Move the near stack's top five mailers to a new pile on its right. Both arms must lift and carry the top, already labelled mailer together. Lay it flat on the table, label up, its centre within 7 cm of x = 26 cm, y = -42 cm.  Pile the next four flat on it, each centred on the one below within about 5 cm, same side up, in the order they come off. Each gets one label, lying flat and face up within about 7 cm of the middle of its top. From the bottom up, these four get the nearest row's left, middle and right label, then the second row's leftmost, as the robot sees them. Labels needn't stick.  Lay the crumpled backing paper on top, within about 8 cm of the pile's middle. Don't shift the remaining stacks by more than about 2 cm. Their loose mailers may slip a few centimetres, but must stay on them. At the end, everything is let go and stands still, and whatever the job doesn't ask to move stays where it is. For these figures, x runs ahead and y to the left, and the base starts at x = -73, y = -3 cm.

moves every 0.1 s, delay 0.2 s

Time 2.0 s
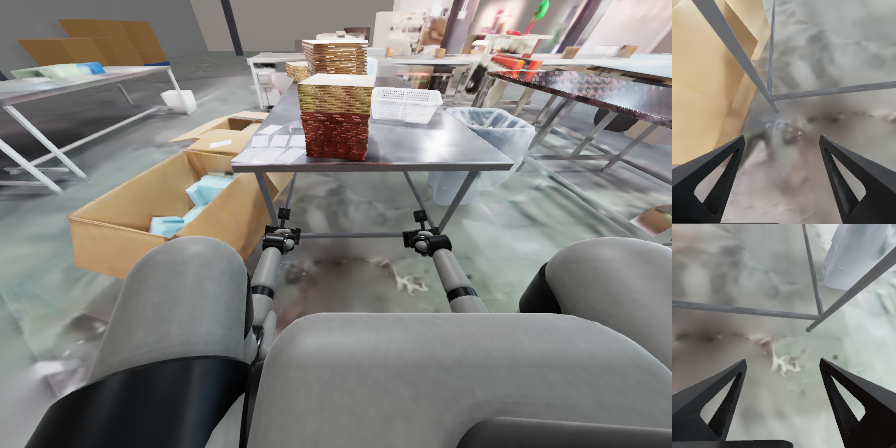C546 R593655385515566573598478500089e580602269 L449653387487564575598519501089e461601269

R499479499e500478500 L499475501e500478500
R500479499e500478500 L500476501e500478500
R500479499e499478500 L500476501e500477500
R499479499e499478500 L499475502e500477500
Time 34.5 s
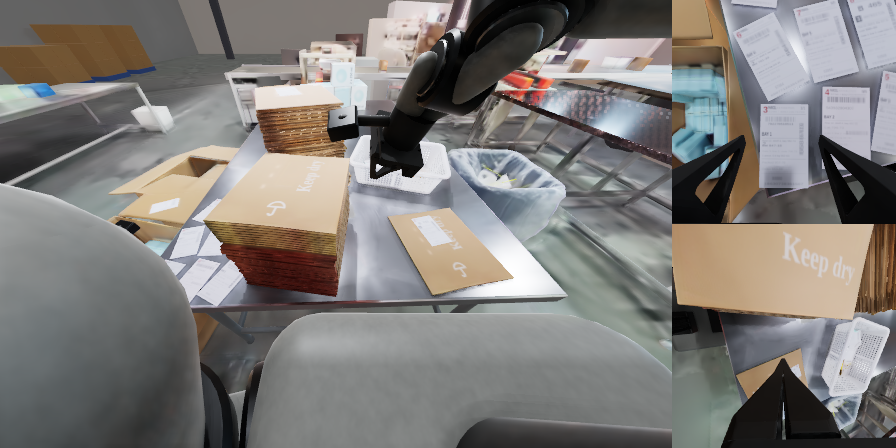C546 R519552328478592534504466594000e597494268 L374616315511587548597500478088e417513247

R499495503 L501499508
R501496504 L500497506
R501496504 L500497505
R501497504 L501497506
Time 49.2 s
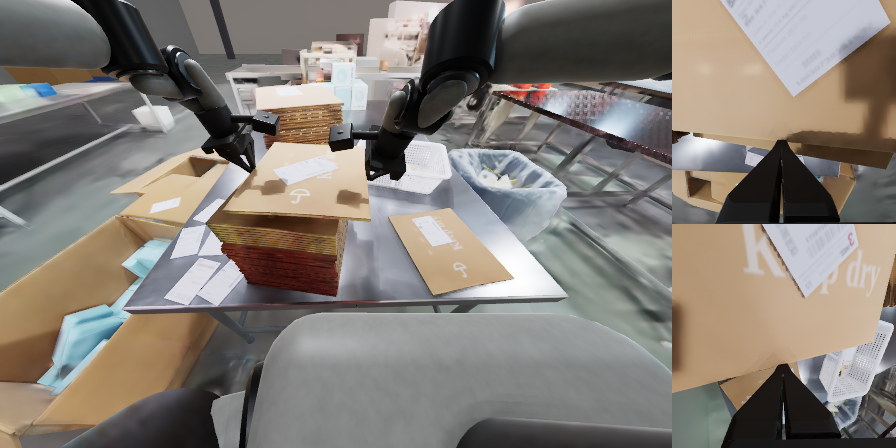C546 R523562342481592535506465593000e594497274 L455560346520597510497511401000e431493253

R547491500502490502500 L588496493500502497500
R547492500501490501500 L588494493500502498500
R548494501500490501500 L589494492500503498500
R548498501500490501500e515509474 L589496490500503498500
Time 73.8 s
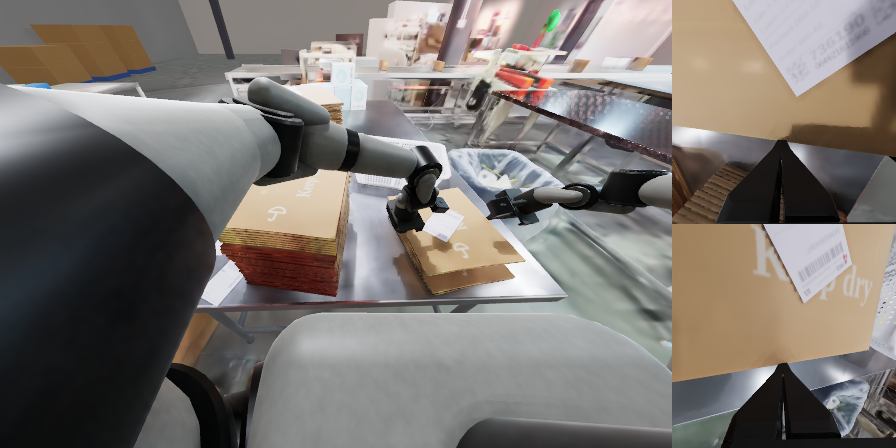C546 R617604351474590535481460590000e616519259 L549609343514597518519516403000e478524305

R484519504500494504500 L527512493501502495500
R485510504500494504500 L516503493501502496500
R489505504500494504500 L508497491501502496500
R494501505500495503500 L500494491501502496500
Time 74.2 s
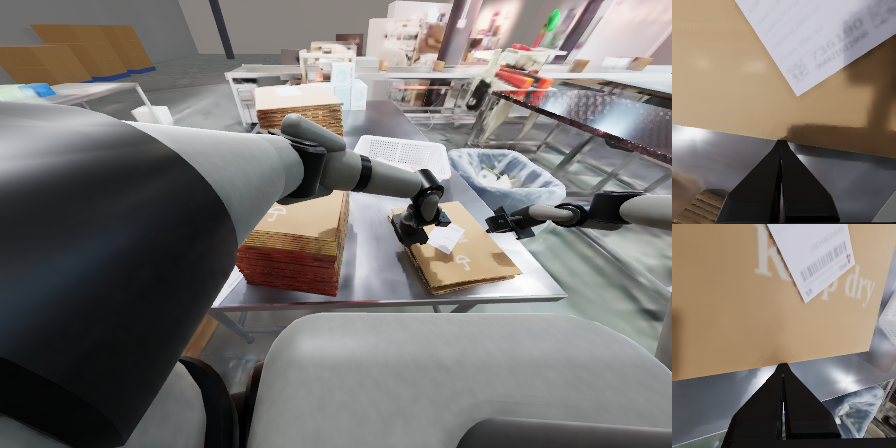C546 R623618349474591532479462590000e617527264 L555621341515597517520514403000e484532306

R501501504500496502500 L493496493
R505501502499497501500 L487496497
R510500500 L486495498
R511493493 L487491495
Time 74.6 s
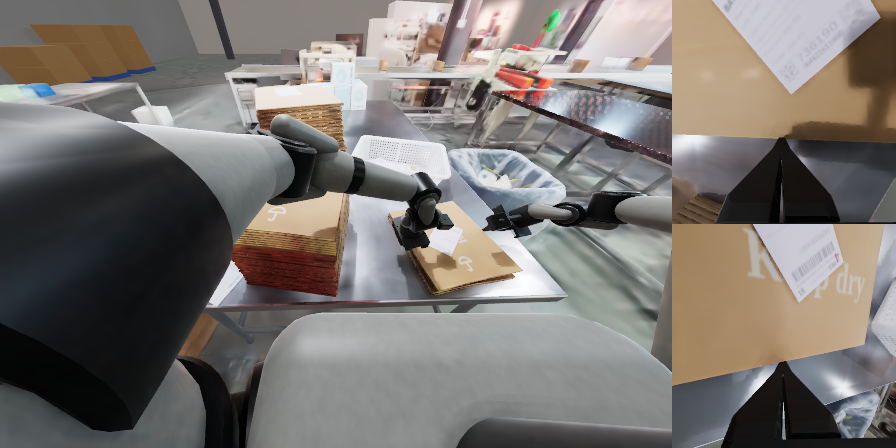C546 R622618352468589533478459588000e616530267 L556620338520596517518514403000e481532306

R508487488 L492486490
R507479483 L498479484e498480497
R506471481 L500475483e500476495
R504478488 L500482491
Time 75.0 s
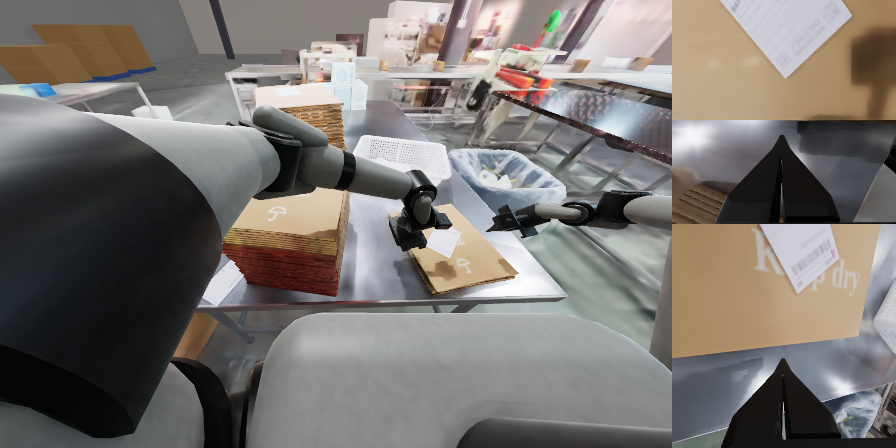C546 R625617351468589532477460589000e616530267 L553617335520596517518514403000e477530306

R502490494 L498494498
R499498497 L497500501
R498499497 L498500501
R497499497
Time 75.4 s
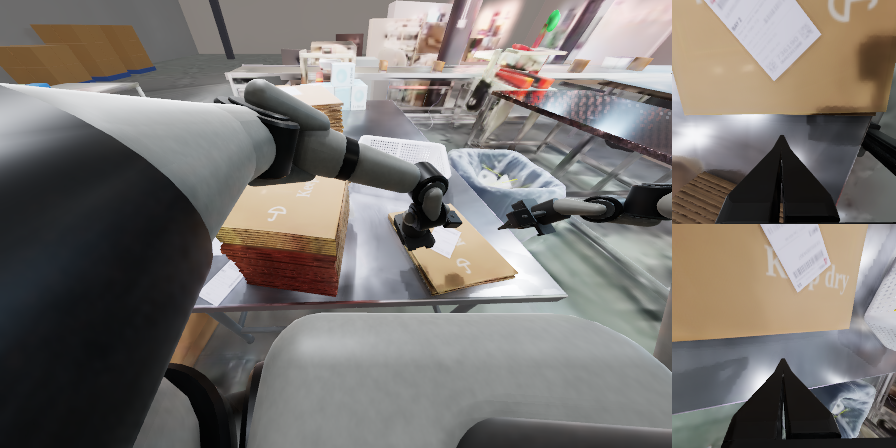C546 R628610347469589533477460589000e617524262 L553611331520596517517514402000e477524304

R497499497
R497499498
hold
hold
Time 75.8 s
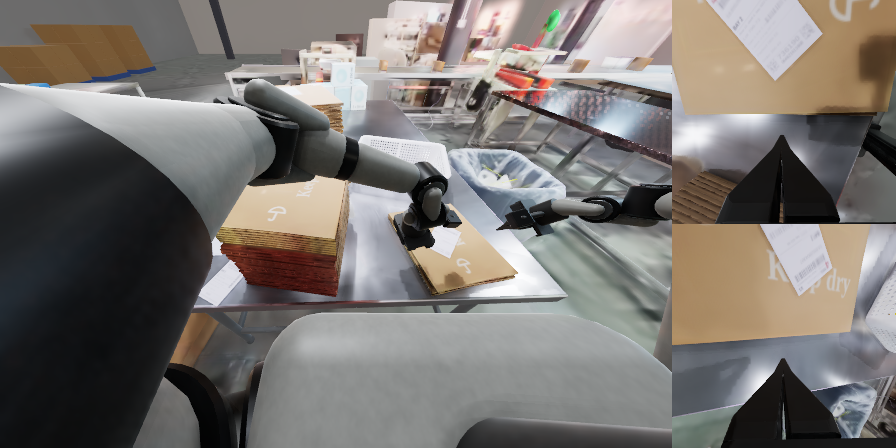C546 R627610346469590531476461589000e617524262 L553611331520596518517514403000e477524304

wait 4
R497496500 L494491504500500500540
R493493501 L488483507500500500540
R489489503 L479468513500500501540
R486485504 L476457517500500500540e481462486
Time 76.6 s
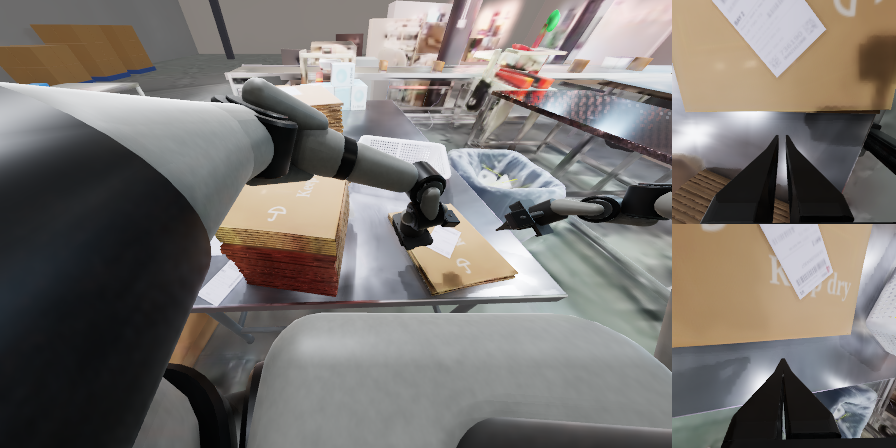C546 R625610346468590530475461589000e617524261 L551610332519597518518514403019e475522304

R482482504 L468449524501500500540e476456480
R479479504 L464445526502500500532
R475476505 L464442526502500500515
R473474505 L464442524501500500505
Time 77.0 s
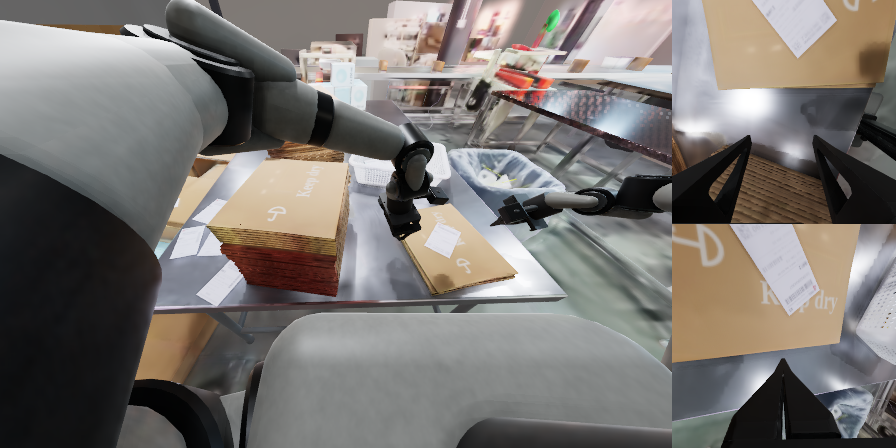C546 R618605347468590530475461589000e617520259 L541595338519597516518512402079e468510298

R472473505 L461445524
R471473504 L460446524
R470475503 L454451523
R469476502 L450456523
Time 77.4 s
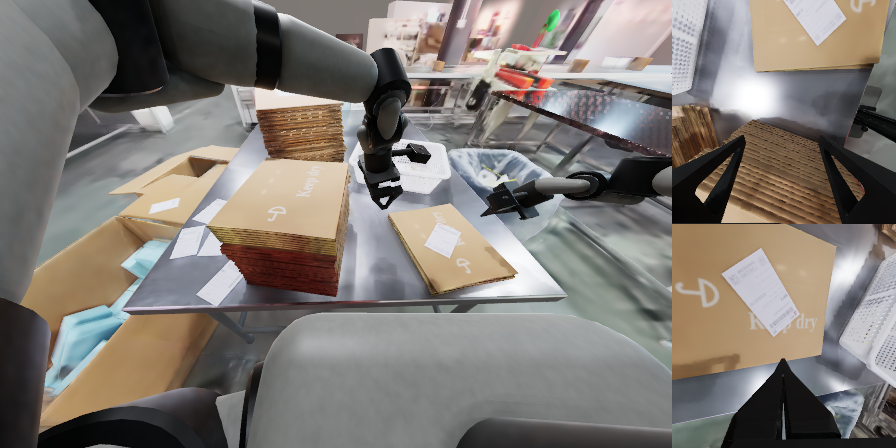C546 R606596348468590530475461589000e616514254 L526575347520597515518512402088e458497288

R469476501 L440469521502497499500
R469476501 L435480518501495499500
R469477500 L431491514500495499500
R468478498 L431495512501495499500
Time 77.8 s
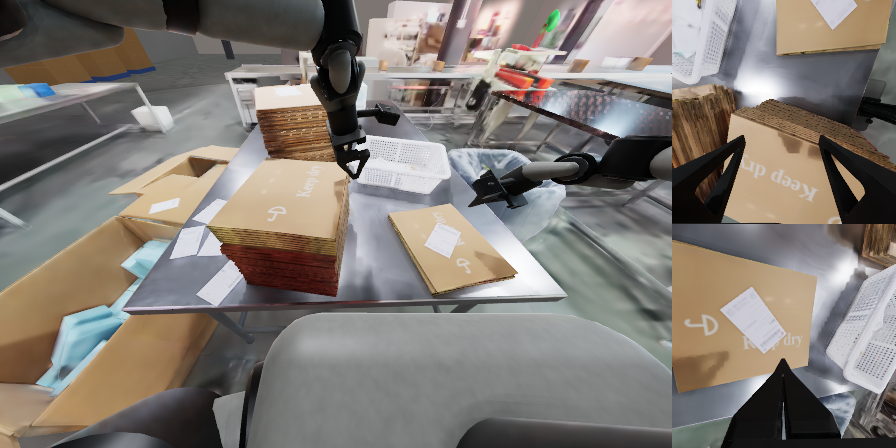C546 R595588349468590530475461589000e615510251 L510560354521596518518514403088e451491279

R467479497500502500500 L431498504501495499500
R467479497500503500500 L431498499500495499500
R466481496500504500500 L432499488500491498500
R465481496500505500500 L434498481501487496500
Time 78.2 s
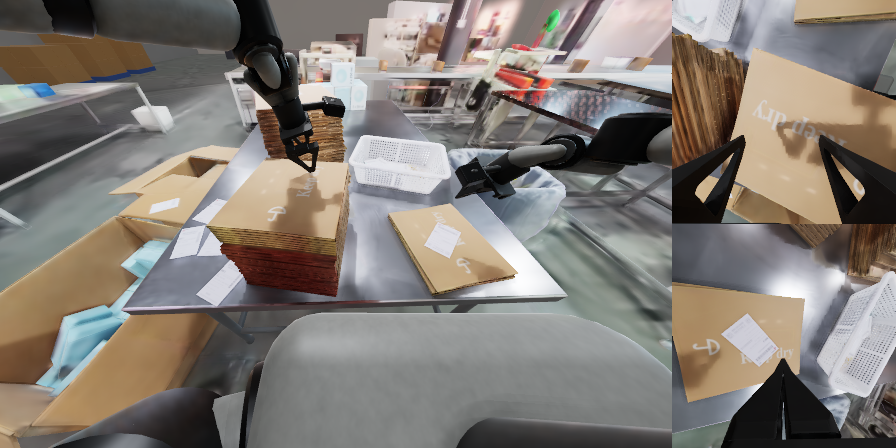C546 R580579347469590531477461589000e613507248 L480559359521596520525514404088e439492268

R464482495500505500500 L439499470501484495500
R462482494500504500500 L445497465502483494500
R462484493500504500500 L448497459502483494500
R462484493500504500500 L447497457502483494500
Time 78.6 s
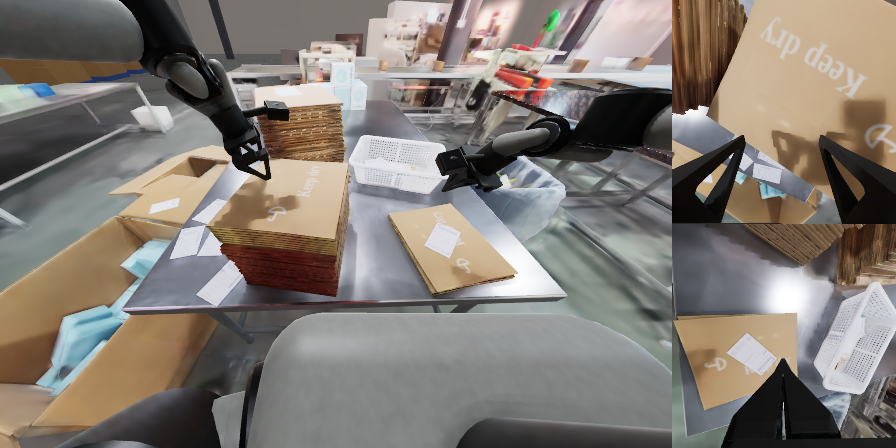C546 R567572345472590533484462591000e612505247 L454560350523594524543513410088e430494253

R462485492500504500500e498498511 L448499455502483494500
R462485492501504501500e497497514 L449499455502483494500
R461486492501504501500 L452508456502481494500
R463489490500505500500 L455516456502480494500
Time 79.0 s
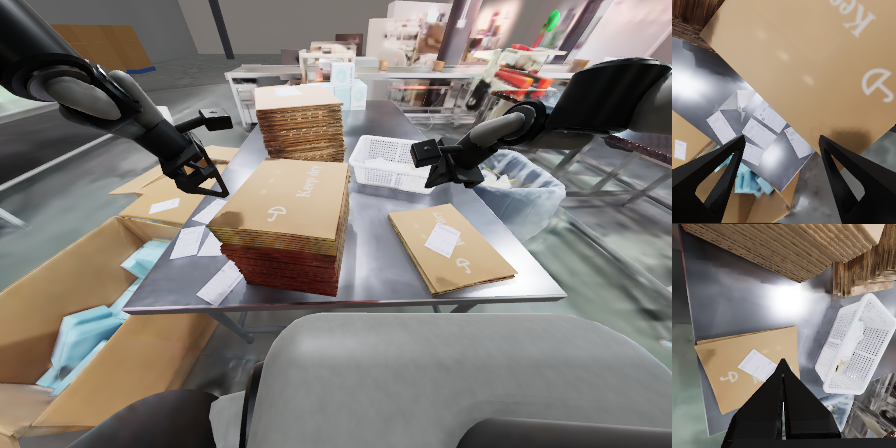C546 R553566341474591533489463592000e611503250 L434561333524592532563510423088e425498232

R460485490501504500500 L465534460501483494500
R460484491501503500500 L473545465501485495500
R464486492501503500500 L488555475501489496500
R466487493501503500500e482487520 L498562481500491495500
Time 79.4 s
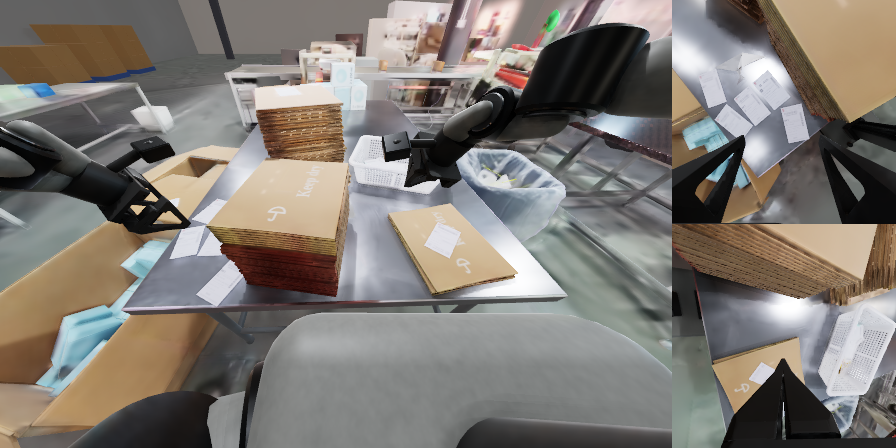C546 R538562336476591533497465594000e608501257 L417570317522589540581506441088e424506215

R469488493501503500500e481486517 L503564485500492496500
R473487496502503499500 L504564487500491497500
R479489498502504500500 L505558491499492497500
R480490499502503500500 L507553493498494497500
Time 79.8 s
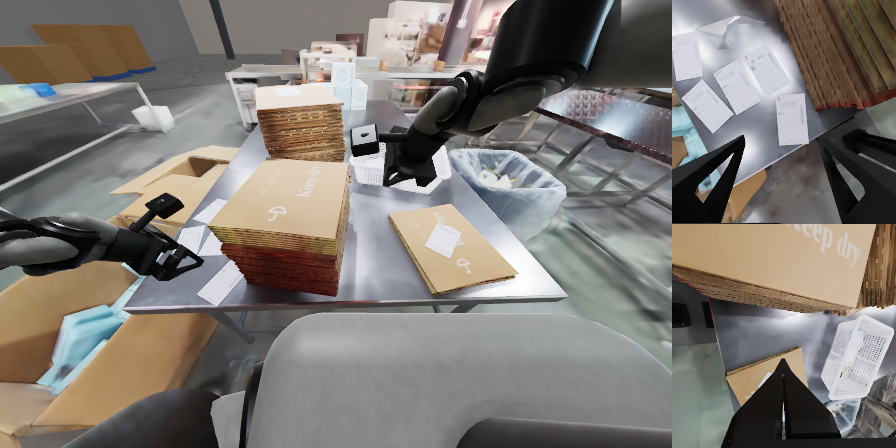C546 R526559331477592533500466594000e602497264 L416595310521587545588503453088e424508214

R484492500 L509542499
R485492500501502500500 L511537501
R489493501e488491504 L510526503
R492494502e489491502 L509519502e493506518
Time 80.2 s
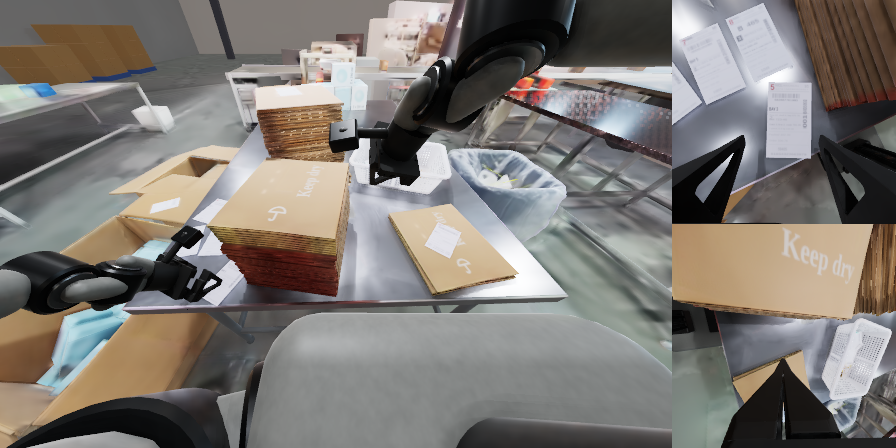C546 R518556329478592534503466594000e597496270 L417614308520586546592500460088e421507227

R496495503 L505509501e495505507
R498497504 L503504497
R500497505 L500504492
R501497505 L500501497
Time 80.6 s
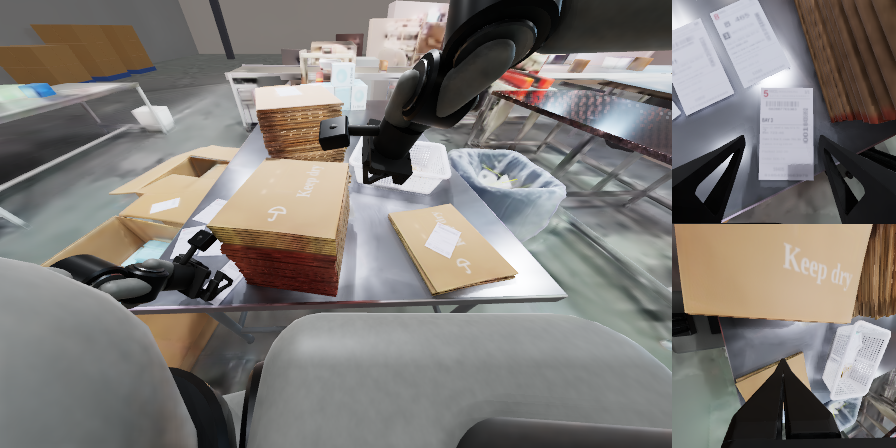C546 R516555328479592534504466594000e594494271 L420620311520586546592500460088e418509235

R500497505 L501501498
R500497504
R500498503
hold
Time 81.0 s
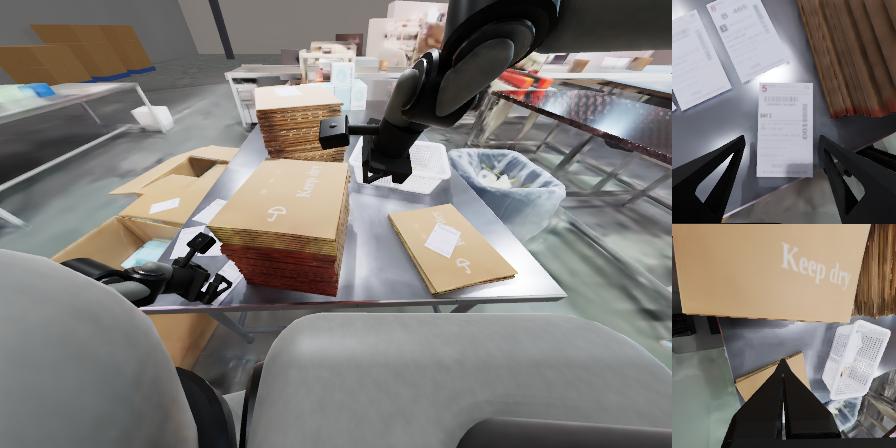C546 R515555329479591535504465594000e594494271 L420620310520587546592500460088e418509235

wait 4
L501502498500501500500
L501505497
L501505497
L500506498
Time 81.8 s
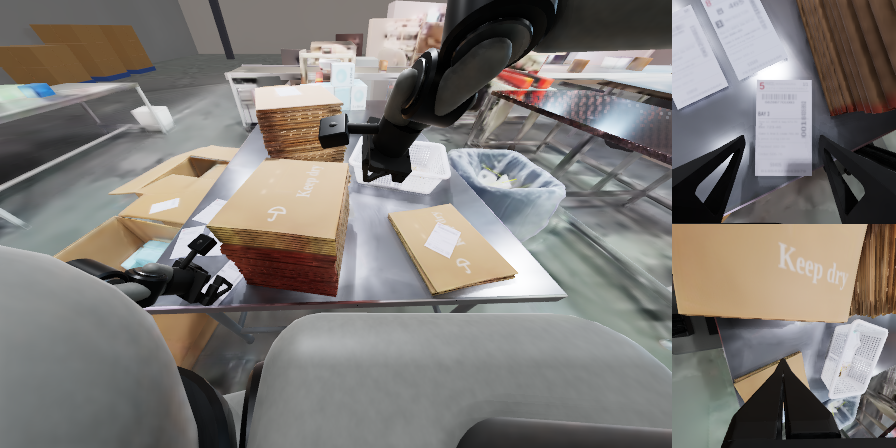C546 R515555329479591535504465593000e594494271 L420621309520587545591500459088e418509235

L500506500
L500505501
L499504500
L499503501
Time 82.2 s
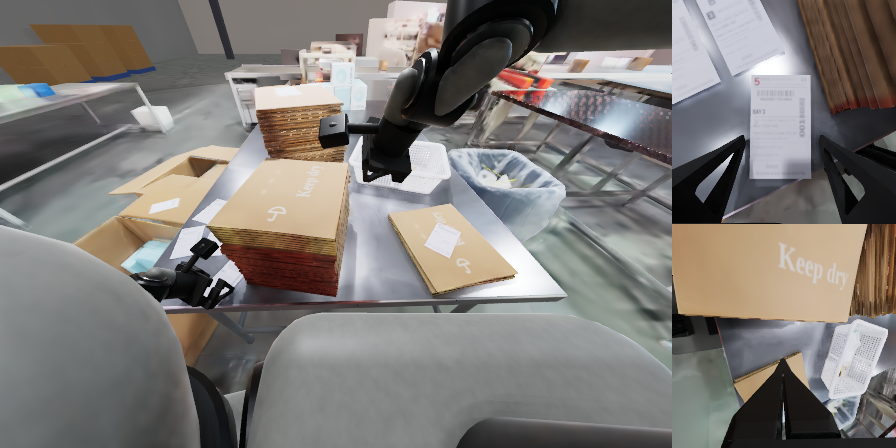C546 R515555329479591535504465593000e594494271 L421623308521587545591500459088e418510236

L499503500
L500502501
hold
hold
